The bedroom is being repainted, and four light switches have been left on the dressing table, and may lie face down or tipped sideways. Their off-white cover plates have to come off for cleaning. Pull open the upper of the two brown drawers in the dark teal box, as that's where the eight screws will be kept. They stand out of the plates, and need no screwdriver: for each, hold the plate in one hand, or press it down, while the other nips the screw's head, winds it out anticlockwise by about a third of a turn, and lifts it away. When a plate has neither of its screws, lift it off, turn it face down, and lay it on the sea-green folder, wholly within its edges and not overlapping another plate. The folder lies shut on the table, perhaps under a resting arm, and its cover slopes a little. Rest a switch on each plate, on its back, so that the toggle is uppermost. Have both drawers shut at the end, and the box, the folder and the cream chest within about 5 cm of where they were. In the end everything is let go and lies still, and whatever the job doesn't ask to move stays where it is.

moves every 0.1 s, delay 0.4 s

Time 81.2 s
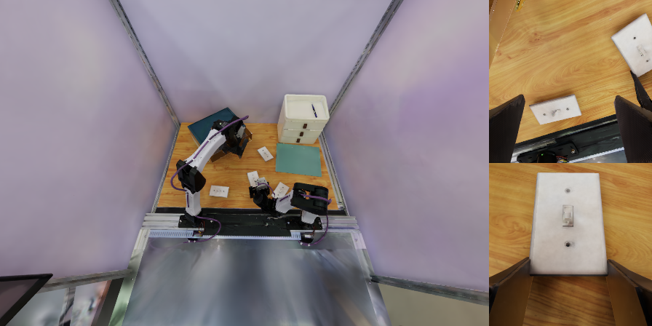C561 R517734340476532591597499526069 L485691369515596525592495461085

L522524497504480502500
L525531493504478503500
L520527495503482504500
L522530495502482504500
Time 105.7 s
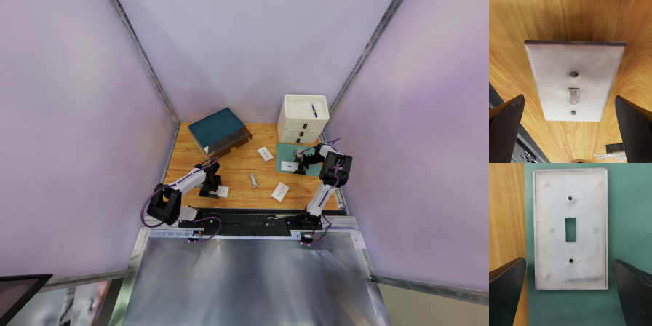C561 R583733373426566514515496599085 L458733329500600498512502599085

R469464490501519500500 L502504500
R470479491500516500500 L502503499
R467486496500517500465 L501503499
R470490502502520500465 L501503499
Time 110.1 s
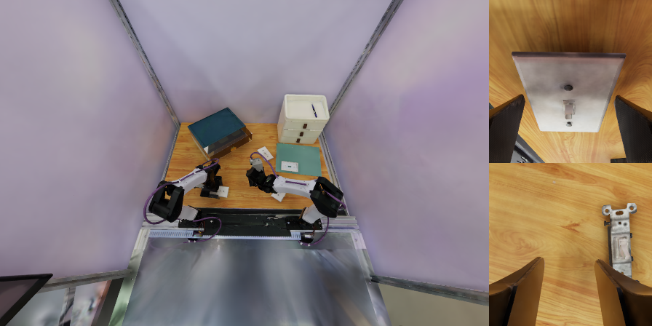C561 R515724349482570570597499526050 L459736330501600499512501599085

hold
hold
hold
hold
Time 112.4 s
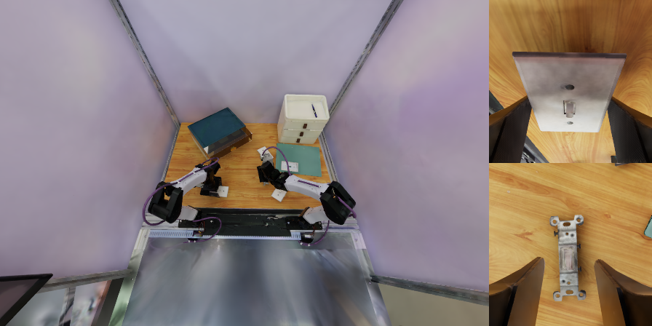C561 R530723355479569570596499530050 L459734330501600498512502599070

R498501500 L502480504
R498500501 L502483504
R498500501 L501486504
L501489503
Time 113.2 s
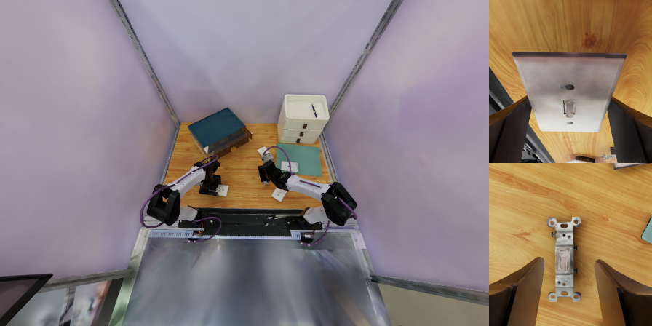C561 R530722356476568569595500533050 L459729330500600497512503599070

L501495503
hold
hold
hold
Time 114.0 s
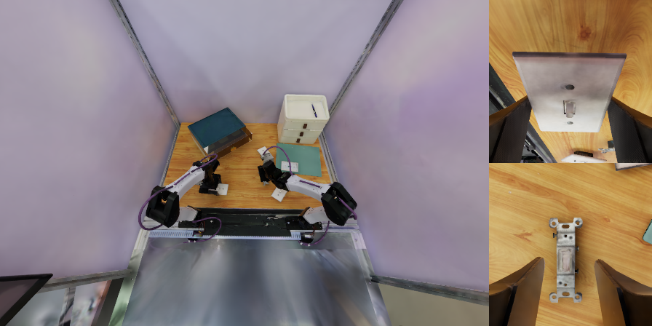C561 R530722356476568569594500533050 L459726330501600499512501599070

R497522497
R496528498
R496528500
R495524501
R494515502
R493510503
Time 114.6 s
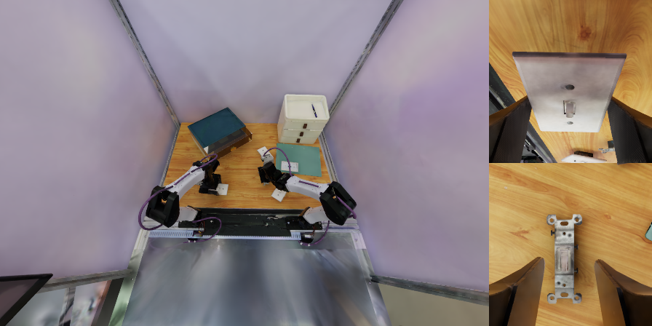C561 R531726355476568569594500533050 L459726330501600499512501599070

R494505502
R495504501
R496503500
R497504499
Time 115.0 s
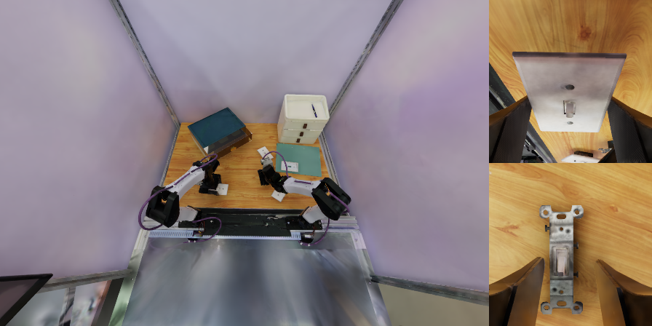C561 R531733355476569568594499533050 L459726330501600499512501599070

R498504499
R498505498
R498504498499501499460
R499502499499501500460
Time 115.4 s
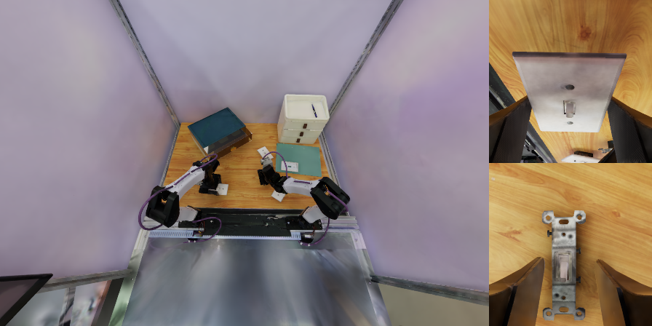C561 R530733356476568569594500533050 L459726330501600499512501599070

R500500500500501500470
R501499501500501500488
R501499501500501500488
R501500501500501500488
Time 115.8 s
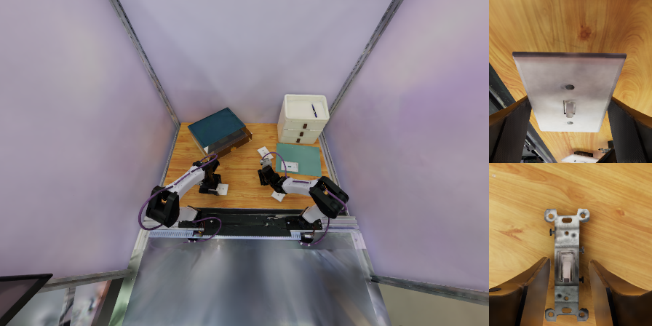C561 R529734355476568569594500533022 L459726330501600499512501599070

R500495501
R500490501
R500484500
R500478501
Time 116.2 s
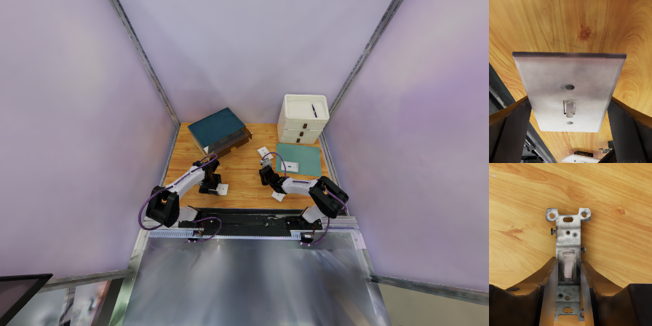C561 R530734355476568569595500533022 L459726330501600499512501599070

R499472501
R498466503
R497471503
R498478502
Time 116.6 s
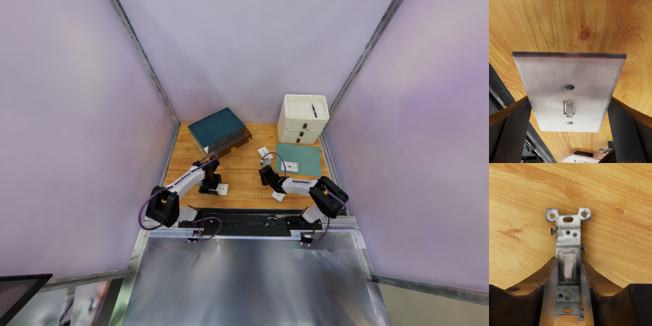C561 R530734354478570568595499532022 L459726330501600499512501599070

R499485501
R498488502
R497486503
R496485504502499502490
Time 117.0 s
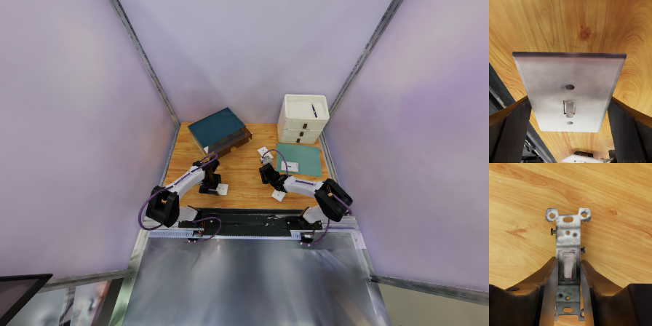C561 R530729355477569568595500532022 L459726330501600499512501599070

R496486504503499502490
R497489504
R499495502
hold
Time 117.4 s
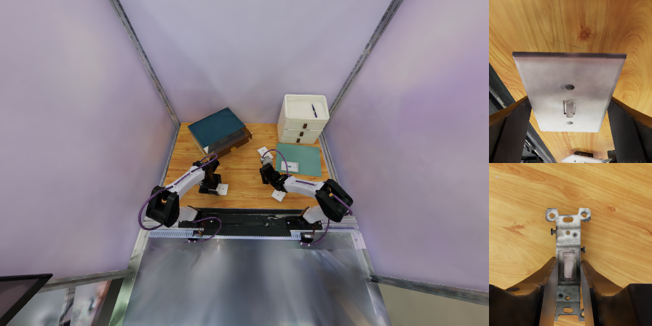C561 R530729354478570568595499532022 L459726330501600499512501599070

hold
hold
R500489500500494499490 L507500502500504500490
R500478500500488499490 L514500505500509500490
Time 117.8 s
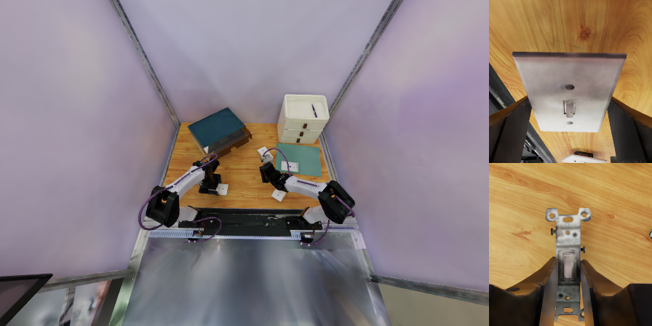C561 R530726355476568569595500532022 L459726330501600499512501599070

R511472505501480499490 L527499510500516500490
R523472510501474500490 L536498516500521499490
R535485512500471498490 L542498520501525499490
R535496510498467497490 L543498520501526498490
R518503502497471498490 L530499514501520499490
R514504501498468500490 L529498513501520499490
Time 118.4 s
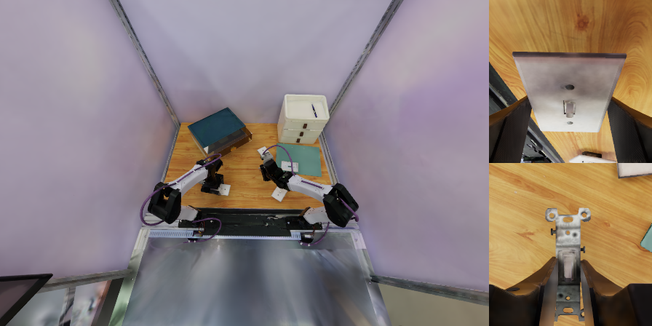C561 R533717358469566569591499542022 L465727332500600497524503597070

R515504502499467500490 L531498513501522499490
R512505501498472501490 L526498510500518499490
R519507504498472501490 L529499510499521500490
R518508503498468502490 L528499509499522500490
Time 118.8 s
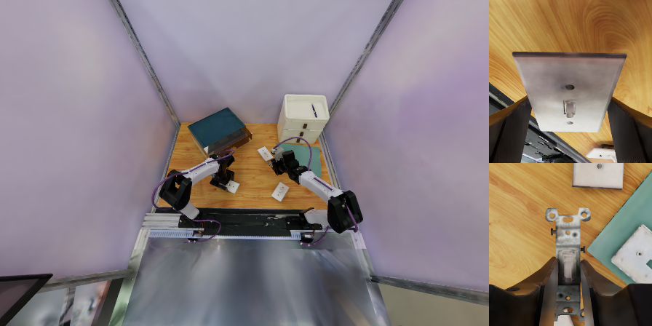C561 R546715363461567563583496555022 L476727337500600499543501590070

R512507500497472503490 L524499508499518500490
R518507502497472503490 L528500508499521500490
R517507498497470503490 L530500508499523501490
R521508501497467504490 L538499514499527501490
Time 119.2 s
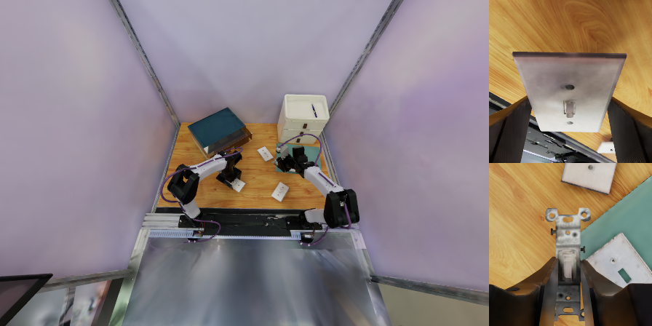C561 R554714368449568553567493574022 L486726341501600499560500580070

R527511501496468504490 L541500514499529501490
R523518496495467505490 L537502512498529501490
R516520492495468507490 L530504509498527502490
R506517486495474508490 L518504504497521502490
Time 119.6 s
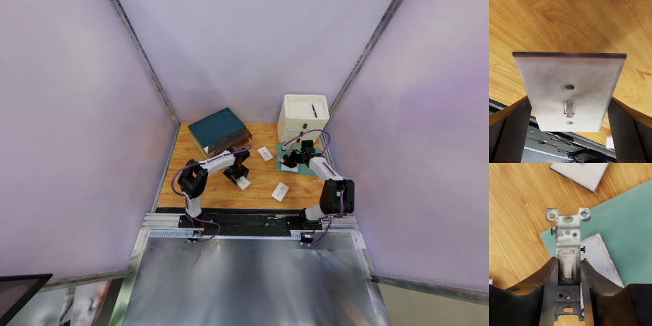C561 R565714374441569542550490586022 L497726346502600500576498565070

R497519482495481509490 L512507501497519503490
R491518481495487510490 L508509499497517503490
R490519485495491510490 L509510501498515502490
R490516488494494511490 L506508500498512501490
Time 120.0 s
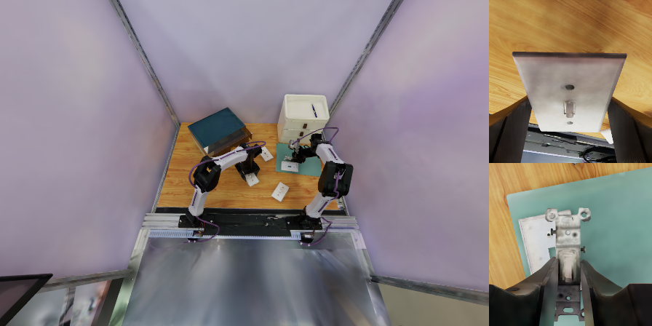C561 R576718379436572528529489595022 L509727350503600501588497547070

R489515489494497510490 L501509498498509501490
R490512490495499510490 L499507499499506501490
R489512491495500510490 L499508499499505500490
R489514489494500510490 L499511499499504500490
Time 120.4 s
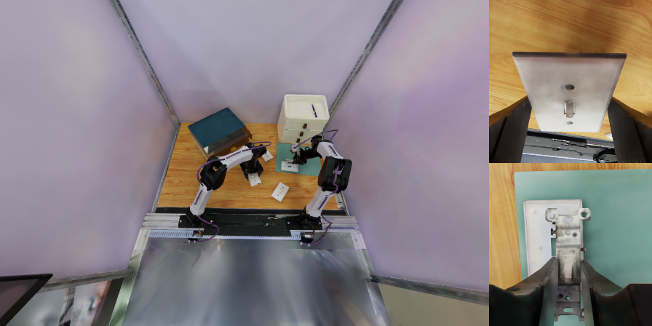C561 R577723377434572519515489598022 L514730351501600499595499532070

R489515489494500511490 L499511498499503501490
R489517488493500511490 L499514498
R488518487493501511490 L498516497498502501490
R488517486493501510490 L497515497
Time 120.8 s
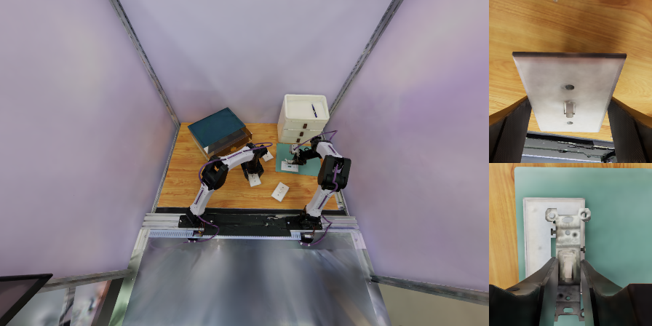C561 R578725378433572518513488598022 L513731351501600499596500528070

R488515485493501510490 L497513497
R488512486493501510490 L498510498
R488511486492501510490 L498508498
R488511485492501511490 L497508498
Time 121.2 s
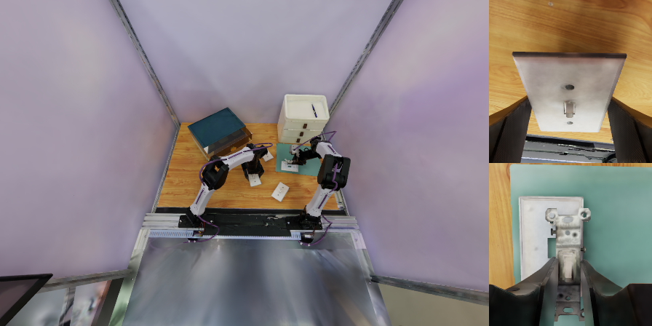C561 R578726378433572518513487598022 L514733351501600499596499527070

R488511485492501511490 L497508497
R489509486492501510490 L497507497
R492504490495501507490 L498505498
R495498495498501505490 L500502499
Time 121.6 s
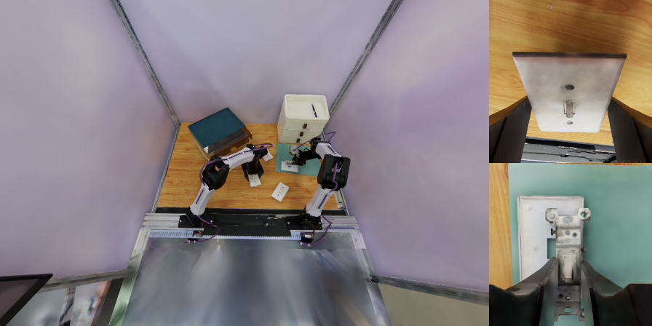C561 R577727378433572518513487598022 L514734351501600499596499527070

R496497496499500503490
R498497498
R500498499
hold
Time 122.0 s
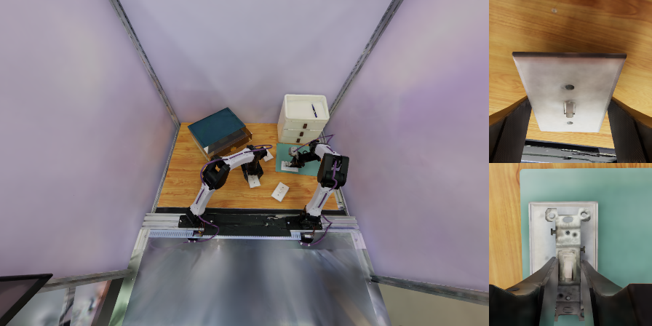C561 R575731375428568515514493599022 L513736351500600498597501526070

hold
R501498501
R501499502
R501498502
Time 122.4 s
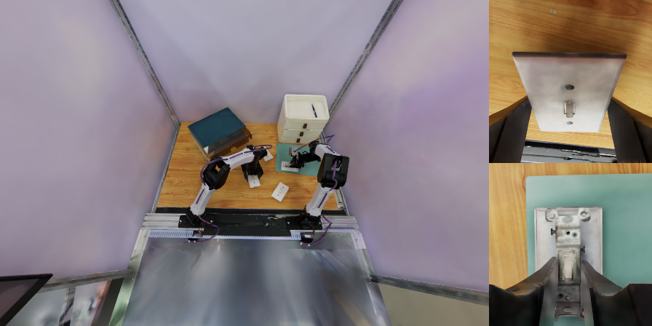C561 R574730375427566514515495599022 L513736351500600498597501526070

R501499502
R501498502
R501498502
R501499502
R501499502501500499525 L500499500500500500517
R501498502501500499525 L500499500500500500517
R501498502501500499522 L500499500500500500515
R501498502
R501492502 L500494500
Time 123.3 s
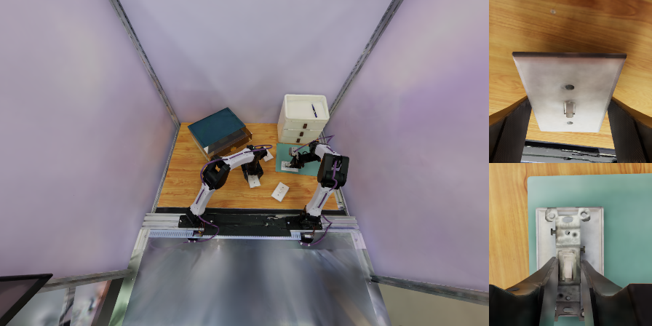C561 R574730374427566514515495599024 L513736351500600498597501526070

R501487502 L500490501
R501480501 L500481501
R501476499 L501471502
R501472498 L502468502
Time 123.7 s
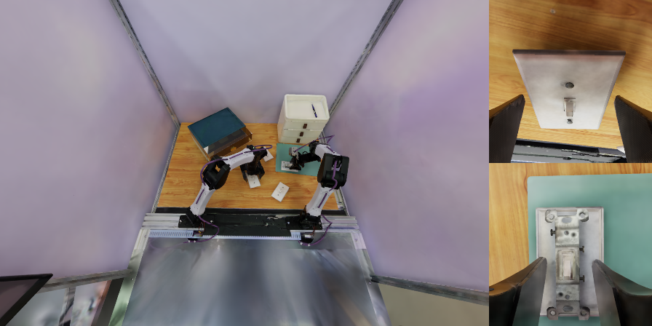C561 R574730374427566514515495599045 L513736351500600498597501526085

R501471497 L501468501
R495479490499503501540 L499476500500508500460
R490489483499507502540 L498482501500515500460
R481496471500513504528 L499487503501522499460
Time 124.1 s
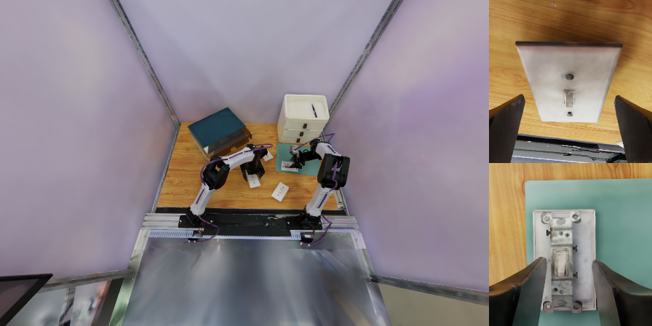C561 R575726376427566515515494599045 L513733351500600498597501526085

R475502466501518507500 L498493503500526500472
R478501478503515506500 L498499502500521501477
R475499486506517507500 L498501502499521501488
R474499488507519508500 L498500501500522501500
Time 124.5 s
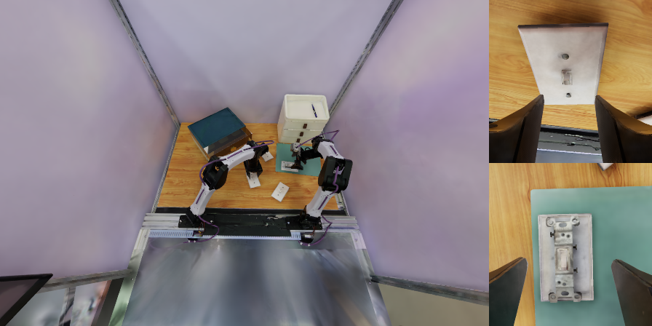C561 R574719373427566518518493598084 L514726352500600498598500519045

R476504486505516508500 L499498502500519500500
R474499486506517508500 L500498503500521500500
R475497490507520508500 L501498503500523500500
R480503489504517506500 L501499502500520500500
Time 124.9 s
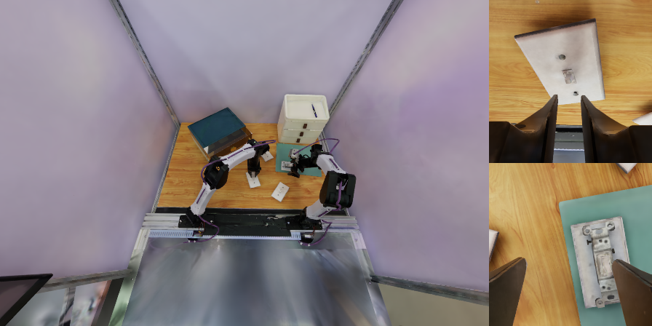C561 R568720362429564530533493594085 L513726352500600498600500500020

R478501489505520506500 L501499501500521500500
R478499494506523506500 L500499501500523501500
R481505493504521505500 L501498502500520500500
R479501494505523506500 L501499503500522500500
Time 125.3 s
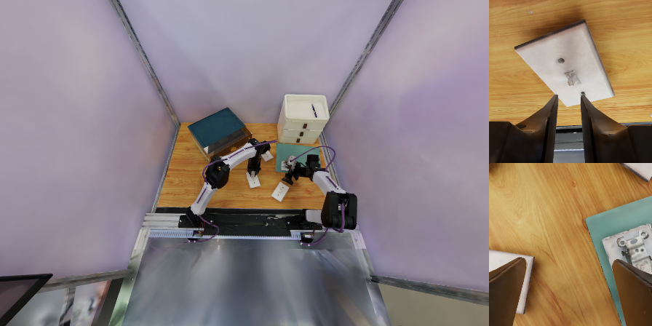C561 R558720351429557542547493588085 L513726354500600498598500479020

R479499500505527507500 L500499502500524500500
R473502496505528507500 L501499503500527500500
R473500498506530508500 L502499503501529500500
R477497506507533509500 L502499503500530500500
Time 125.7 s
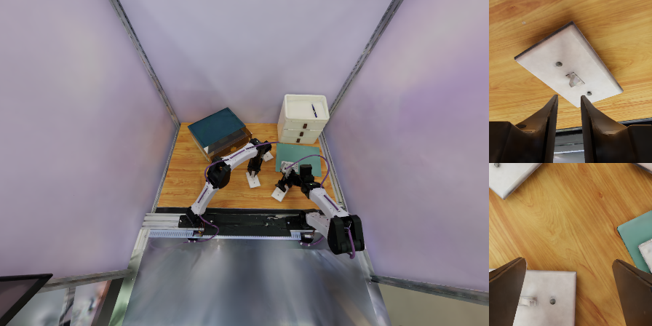C561 R551721345433553552557492582085 L513726354500600498593500464020

R479496510508535510500 L501499504500530500500
R477495512508536511500 L500499505501531500500
R475494512509537512500 L500499505500530500500
R486490515509532511500 L500499503500523500500
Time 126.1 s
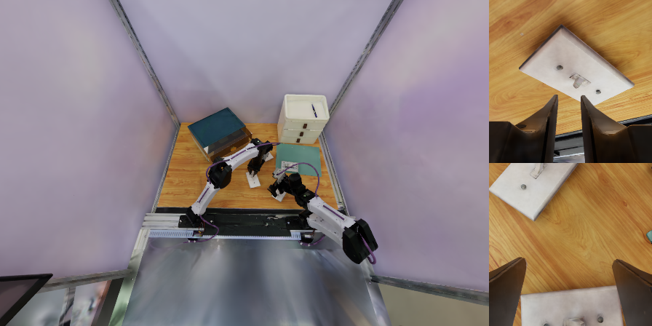C561 R539722338438550560566492575085 L512726355499600498583499444020

R484481517512530514500 L501498503500520500500
R482474519513528516500 L501499502500517500500
R477477514512525515500 L502499502501516500500
R479482510510522513500 L503499502501515500500
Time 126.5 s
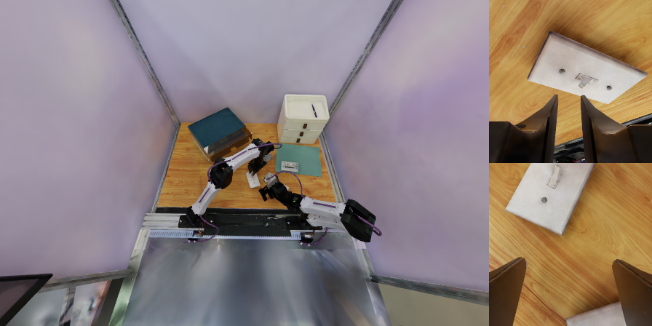C561 R528729334453551572580490559085 L512726356499600498563499422020

R486483511509520513500 L503499502501512500500
R491487510508517511500 L503499502501512500500
R494491508507515510500 L502499503501511500500
R494494507507513509500 L502499503501511500500
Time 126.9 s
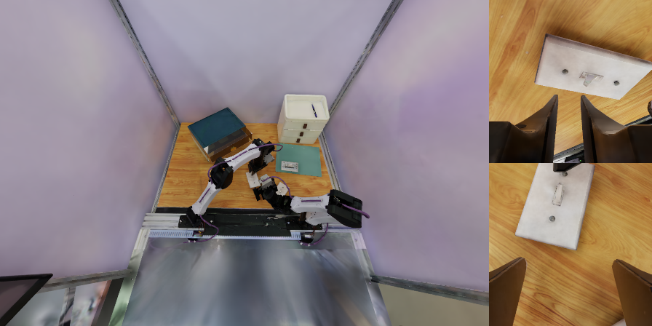C561 R522726336463543582589492545085 L512726357499600498552499414020

R493495506507512508500 L502500503501511500500
R493495506507511508500 L502499503501511500500
R492494506506510508500 L502499503501511500500
R494492506506509508500 L503500502501508500500
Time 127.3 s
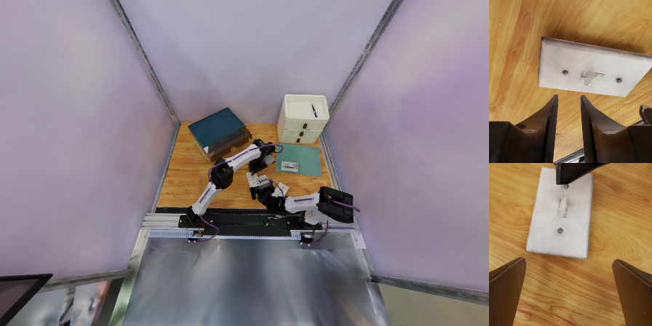C561 R519726336469540586593494536085 L512726357499600498543499410020

R496491506506508507500 L503500502501506500500
R498491505506507506500 L503499501501504500500
R499491505505507505500 L503499501
R499492505505506505500 L502500501
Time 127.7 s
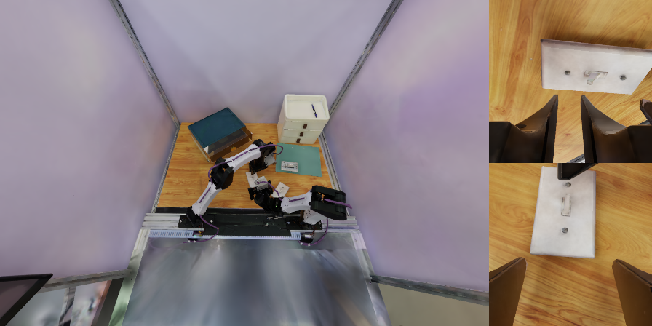C561 R518728336472538588595495532085 L512726357499600498536499407020

R499492505505506505500 L502499501
R500494504504505504500
R501495503503504503500
R501495503502503502500
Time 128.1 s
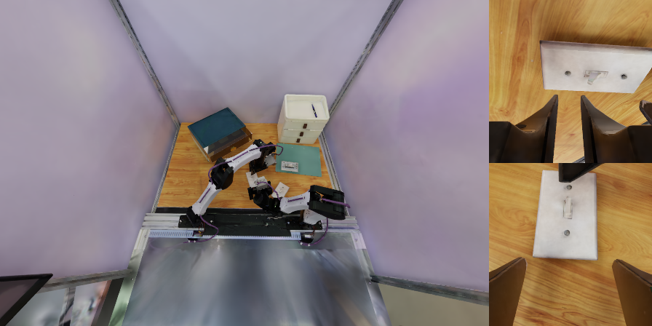C561 R517727337473537589595497530085 L512726357499600498533499406020

R501497502
hold
hold
hold
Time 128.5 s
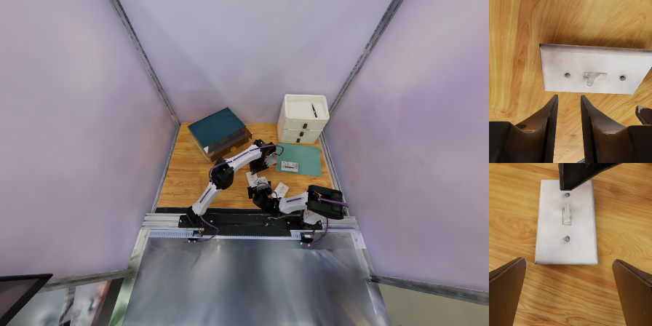C561 R517726338476533591597499526085 L513725358499600499532499405020

hold
R498503503
R496505507
R493508511
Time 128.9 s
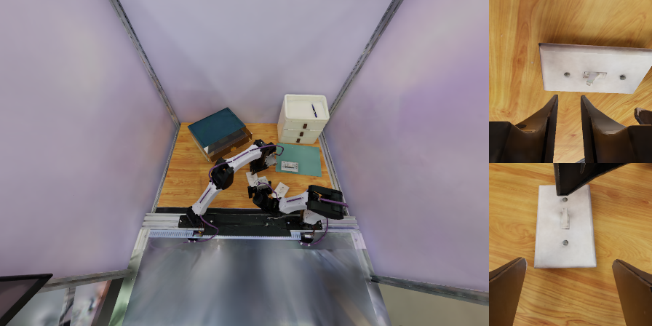C561 R517725338476532592597499525085 L512725357499600498532499405020

R492509514
R494506511
R495502507500497500500
R496500503500496500500
R496500502499497500500
R498502501499497499500
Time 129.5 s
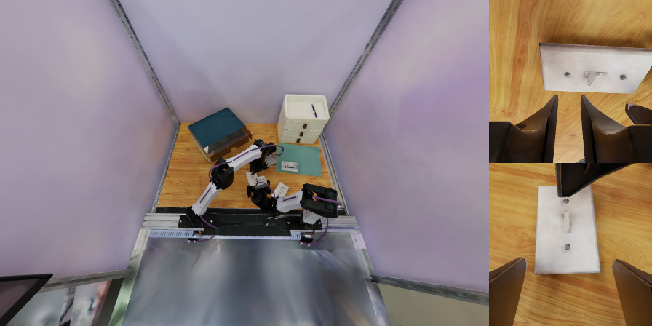C561 R516728340478532592597499524085 L512725357499600499532499405020

R500508501499498499500
R500511501
R500511500
R501511499
